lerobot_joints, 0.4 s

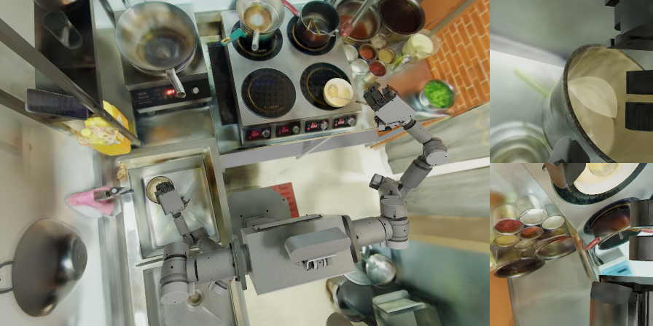R joints -70 53 -64 115 98 -62 88, 517 -521 571, 71 -33 -62, -71 -40 -59, 54, tips -60 -61 141, -73 -122 140, -49 -141 138, -6 -89 63. L joints -51 -120 -131 100 -136 -51 -11, 307 496 119, 4 25 -97, 76 62 19, 48, tips -57 82 129, -64 135 124, -42 161 129, -11 105 31. Camera 169 217 1399, 19 -13 -97, -18 -98 10
{"right_j1.pos": -70.5, "right_j2.pos": 53.1, "right_j3.pos": -63.6, "right_j4.pos": 115.1, "right_j5.pos": 97.9, "right_j6.pos": -62.0, "right_j7.pos": 88.5, "right_grip.pos": 43, "right_thumb_x.pos": -60.3, "right_thumb_y.pos": -60.8, "right_thumb_z.pos": 140.6, "right_index_x.pos": -72.7, "right_index_y.pos": -122.2, "right_index_z.pos": 139.6, "right_middle_x.pos": -48.9, "right_middle_y.pos": -140.7, "right_middle_z.pos": 138.0, "right_ring_x.pos": -5.7, "right_ring_y.pos": -89.5, "right_ring_z.pos": 62.6, "left_j1.pos": -51.3, "left_j2.pos": -119.9, "left_j3.pos": -131.1, "left_j4.pos": 99.5, "left_j5.pos": -136.2, "left_j6.pos": -50.8, "left_j7.pos": -10.7, "left_grip.pos": 37, "left_thumb_x.pos": -57.1, "left_thumb_y.pos": 81.6, "left_thumb_z.pos": 129.2, "left_index_x.pos": -64.3, "left_index_y.pos": 134.9, "left_index_z.pos": 124.3, "left_middle_x.pos": -42.0, "left_middle_y.pos": 160.8, "left_middle_z.pos": 128.7, "left_ring_x.pos": -11.4, "left_ring_y.pos": 104.7, "left_ring_z.pos": 31.0}

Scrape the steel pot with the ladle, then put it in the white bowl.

{"right_j1.pos": -70.5, "right_j2.pos": 53.1, "right_j3.pos": -63.6, "right_j4.pos": 115.1, "right_j5.pos": 97.9, "right_j6.pos": -62.0, "right_j7.pos": 88.5, "right_grip.pos": 45, "right_thumb_x.pos": -60.3, "right_thumb_y.pos": -61.2, "right_thumb_z.pos": 140.4, "right_index_x.pos": -72.5, "right_index_y.pos": -121.8, "right_index_z.pos": 139.5, "right_middle_x.pos": -48.8, "right_middle_y.pos": -140.3, "right_middle_z.pos": 137.9, "right_ring_x.pos": -5.7, "right_ring_y.pos": -89.5, "right_ring_z.pos": 62.7, "left_j1.pos": -49.4, "left_j2.pos": -119.0, "left_j3.pos": -128.5, "left_j4.pos": 102.2, "left_j5.pos": -137.9, "left_j6.pos": -48.2, "left_j7.pos": -10.3, "left_grip.pos": 39, "left_thumb_x.pos": -57.0, "left_thumb_y.pos": 82.0, "left_thumb_z.pos": 128.9, "left_index_x.pos": -64.0, "left_index_y.pos": 134.0, "left_index_z.pos": 124.0, "left_middle_x.pos": -42.0, "left_middle_y.pos": 160.8, "left_middle_z.pos": 128.7, "left_ring_x.pos": -11.4, "left_ring_y.pos": 104.7, "left_ring_z.pos": 31.0}
